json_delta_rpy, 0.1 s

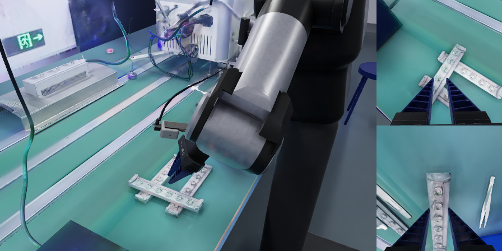R 234 -321 42, 0 0 -100, -84 55 0, 39. L 221 304 81, 52 36 -78, 58 -82 0, 29. Camera -112 823 614, 41 -75 -52, -88 -48 0

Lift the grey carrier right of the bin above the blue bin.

{"right": {"grip": 0.00}, "left": {"position": {"x": 0.4, "y": -0.4, "z": 0.4}, "grip": 0.29}}
